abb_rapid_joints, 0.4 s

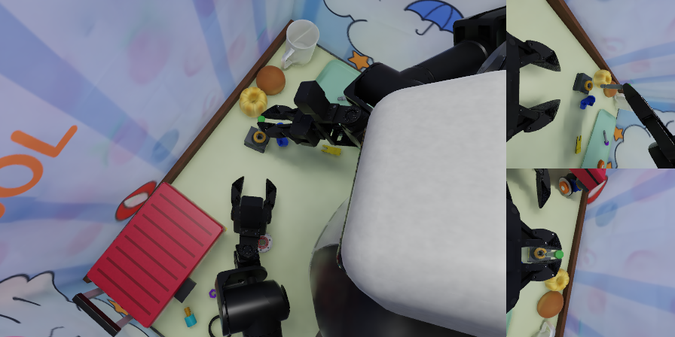R joints 13 -62 30 -152 -68 26 -60, 334 -149 182, 76 14 -63, 19 -98 1, 18. L joints 19 33 -33 -134 1 40 -19, 273 -28 79, 40 -71 -57, -87 -49 0, 60. Camera 200 85 871, 12 -17 -98, -82 -58 0
T_ROB_R: MoveAbsJ [12.7,-61.7,29.9,-151.6,-67.7,26.3,-59.6], vmax, fine, tool0;
T_ROB_R: g_MoveTo 17.7;
T_ROB_L: MoveAbsJ [19.0,32.9,-32.5,-133.8,1.2,40.2,-19.3], vmax, fine, tool0;
T_ROB_L: g_MoveTo 59.6;

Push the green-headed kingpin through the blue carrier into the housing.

T_ROB_R: MoveAbsJ [12.4,-60.6,30.3,-150.8,-68.2,26.6,-59.9], vmax, fine, tool0;
T_ROB_R: g_MoveTo 3.0;
T_ROB_L: g_MoveTo 60.2;
